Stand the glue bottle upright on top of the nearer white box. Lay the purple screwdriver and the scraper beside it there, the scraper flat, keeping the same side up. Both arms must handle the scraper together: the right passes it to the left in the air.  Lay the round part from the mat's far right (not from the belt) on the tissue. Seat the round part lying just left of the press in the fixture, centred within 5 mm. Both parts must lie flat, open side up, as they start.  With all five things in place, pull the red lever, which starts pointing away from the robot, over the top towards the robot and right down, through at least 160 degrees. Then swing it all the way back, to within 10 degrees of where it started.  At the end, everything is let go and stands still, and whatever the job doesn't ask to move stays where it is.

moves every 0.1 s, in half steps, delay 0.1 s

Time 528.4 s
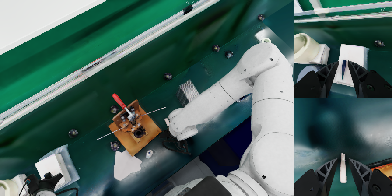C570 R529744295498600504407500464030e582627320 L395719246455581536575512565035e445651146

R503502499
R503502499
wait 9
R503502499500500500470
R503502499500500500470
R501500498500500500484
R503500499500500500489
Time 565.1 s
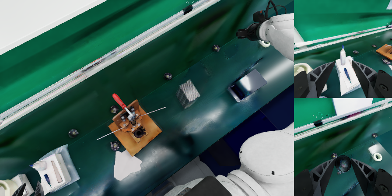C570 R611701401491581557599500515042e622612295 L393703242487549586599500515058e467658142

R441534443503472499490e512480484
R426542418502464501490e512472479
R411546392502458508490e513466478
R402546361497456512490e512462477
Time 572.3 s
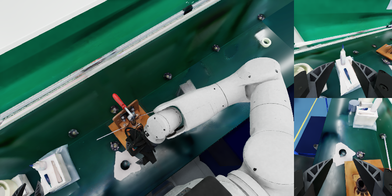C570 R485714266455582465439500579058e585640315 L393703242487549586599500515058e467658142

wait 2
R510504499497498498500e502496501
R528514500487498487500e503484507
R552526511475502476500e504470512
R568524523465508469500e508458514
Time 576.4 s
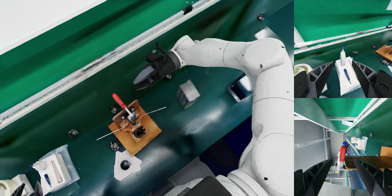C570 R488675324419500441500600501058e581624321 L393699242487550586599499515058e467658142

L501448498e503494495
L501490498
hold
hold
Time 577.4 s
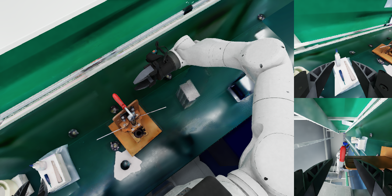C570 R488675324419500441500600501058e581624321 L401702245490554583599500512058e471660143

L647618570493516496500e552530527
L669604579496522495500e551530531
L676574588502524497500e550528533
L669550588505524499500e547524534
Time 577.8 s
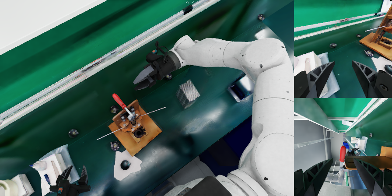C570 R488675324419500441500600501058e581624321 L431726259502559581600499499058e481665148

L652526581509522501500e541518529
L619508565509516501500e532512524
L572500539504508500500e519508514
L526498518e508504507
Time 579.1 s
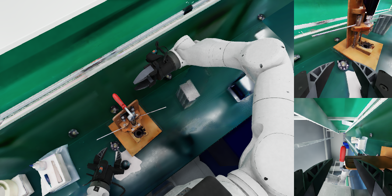C570 R488675324419500441500600501058e581624321 L461732274513555583599500485058e489669154

L506566532e474524536
L504556528e476522532
L501524514e488510516
L498504503
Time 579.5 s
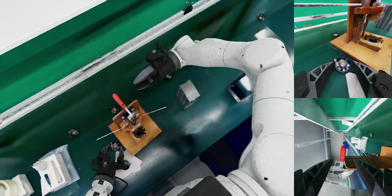C570 R488675324419500441500600501058e581624321 L462742279513555583599500485058e485673159

hold
hold
hold
L500498500500502500474
L500498500500502500474
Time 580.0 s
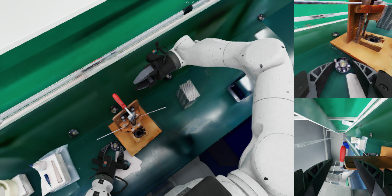C570 R488675324419500441500600501058e581624321 L462742279513555583599500484052e485673159

L500498500500500500486
L500500500501500498490
L500500500501500498490
L500500500500500500490
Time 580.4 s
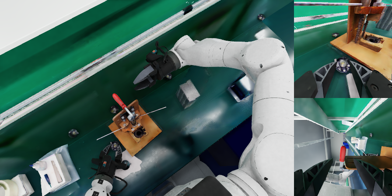C570 R488675324419500441500600501058e581624321 L462742280514554583599500484042e485673159

hold
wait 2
L500482500e503496495
L499444502e509490485
L500412500e515484476
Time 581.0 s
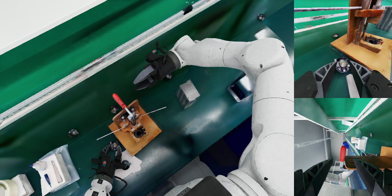C570 R488675324419500441500600501058e581624321 L462739280514555583599499484042e485673159

L501424498e512486479
L502466497e507492488
L502494497
hold
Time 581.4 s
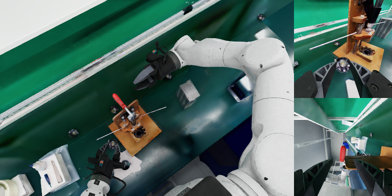C570 R488675324419500441500600501058e581624321 L462727280513554583599500484042e487671156

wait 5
L512504500e504498498
L542510507500496500490e509494494
L579514516500494500490e516490489
L608512514499494497490e522488487
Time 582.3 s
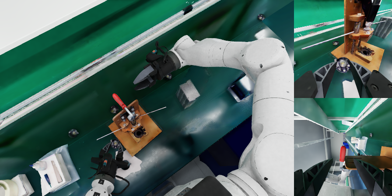C570 R488675324419500441500600501058e581624321 L467729281511555583599501487042e488670155

L614504509499494497490e523486486
L601498503499496497490e519488488
L568496499e512492491
L531498500e505496496
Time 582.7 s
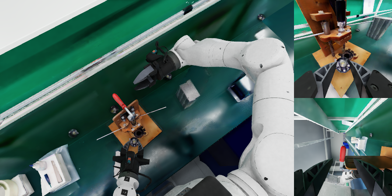C570 R488675324419500441500600501058e581624321 L487730282508555583600500491042e492668153

L507500500
hold
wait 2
L503500511
L502502520
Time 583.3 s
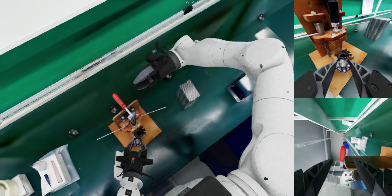C570 R488675324419500441500600501058e581624321 L489730282508555583600499491042e492667153

L500500523
L501500522
L502502520
L501500514
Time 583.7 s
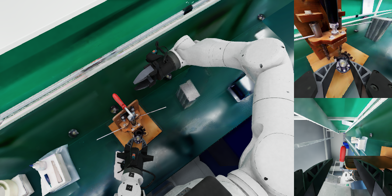C570 R488675324419500441500600501058e581624321 L489730286508555583600499491042e493669156

L500500512
L502502513
L501502514
L499500513
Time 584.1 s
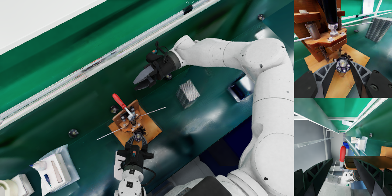C570 R488675324419500441500600501058e581624321 L490730289508555583600499491042e493671158

L500500512
L501502510
L501502510
L499500509
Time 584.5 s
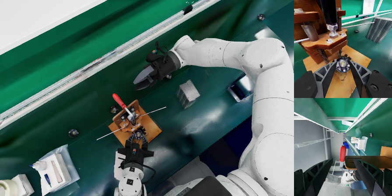C570 R488675324419500441500600501058e581624321 L490731290508555583600499491042e493672159

L499500509
L501502510
L500500507
L499502506
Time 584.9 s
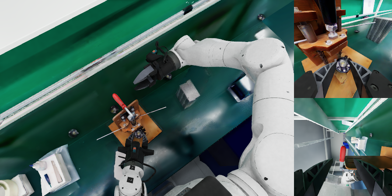C570 R488675324419500441500600501058e581624321 L490731292508555583600499491042e493672161

L500504504
L500506504
L500506504
L500506504
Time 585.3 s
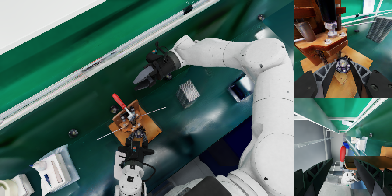C570 R488675324419500441500600501058e581624321 L490732292508555583600499491042e493673161

L500506504
L500502504
hold
hold
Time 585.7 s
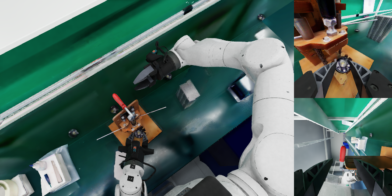C570 R488675324419500441500600501058e581624321 L490733293508555583600499491042e493673162

hold
L499498502502498501514
L499500502500498500510
L503502499500500500506
hold
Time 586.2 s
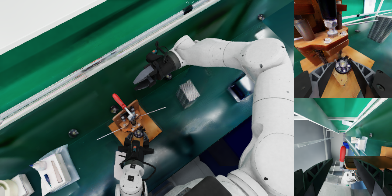C570 R488675324419500441500600501058e581624321 L490733293507555583600500491052e493673162

hold
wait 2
L498494480e506490483
L495476443e517466449
L491460415e522446425
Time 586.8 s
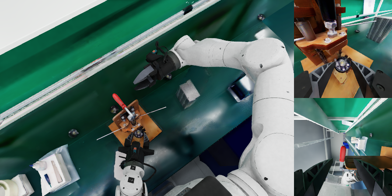C570 R488675324419500441500600501058e581624321 L490731290507554584600500491052e494671160

L495466424e518450436
L498486461e510474468
L500498488
hold
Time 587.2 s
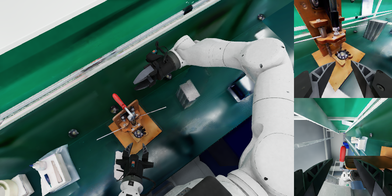C570 R488675324419500441500600501058e581624321 L489726279507554584600500491052e497664150

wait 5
R476500485e489500503
R427498451501498503500e470496507
R393496418e452494510
R412496425498496499500e458494507
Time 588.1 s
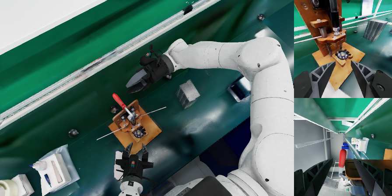C570 R478675319418500442499600502058e578624321 L489726279507554584600500491052e497664150

R465498462e482496503
R494500491
hold
hold
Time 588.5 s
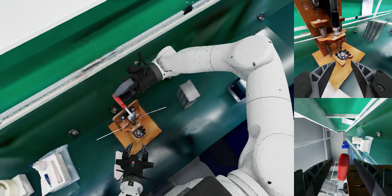C570 R471675311419500441500600501058e574623322 L489726279507554584600500491052e497664150

hold
R500498500500500500466
R500498500502500501466
R501486498513500513480
R505474496524500522500
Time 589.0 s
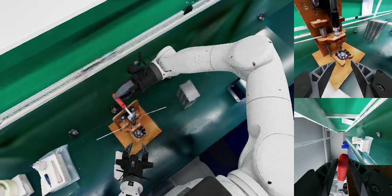C570 R471675311419500441498600503027e574623322 L489726279507554584600500491052e497664150

R504480498515498514500
R505480496515498514500
R507474492524498522500
R506480494515500514500
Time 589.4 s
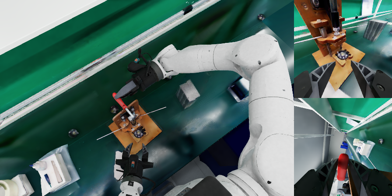C570 R472671310420499440485597518027e576622322 L489726279507554584600500491052e497664150

R507480492515500514500
R509474489524498522500
R507482492515498514500
R508482491515498514500
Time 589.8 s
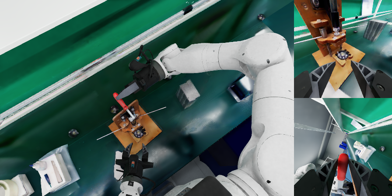C570 R473668309420498440474591531027e580620322 L489726279507554584600500491052e497664150

R510476487525498520500
R512474484528498524500
R515476483526498523500
R510484487515500514500
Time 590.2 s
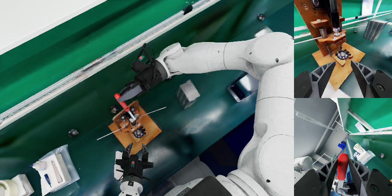C570 R475664306421498438462580546026e583618321 L489726279507554584600500491052e497664150

R510484487515500514500
R513482482525498520500
R517482480529496522500
R518484478530496520500
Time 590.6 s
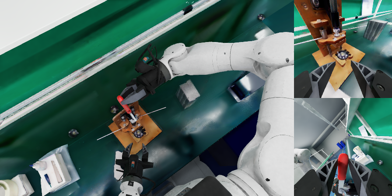C570 R478661304422498438452566558026e587617320 L489726279507554584600500491052e497664150

R511490486516498512500
R511492486517496510500
R517492480530494516500
R511492486520496510500
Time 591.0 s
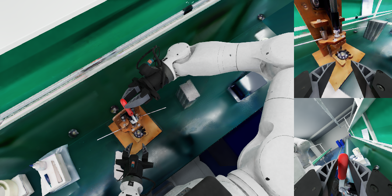C570 R480660300424501436444549567026e591616318 L489726279507554584600500491052e497664150

R512494484518498509500
R517496480529496513500
R511496486520496510500
R512498484520498510500
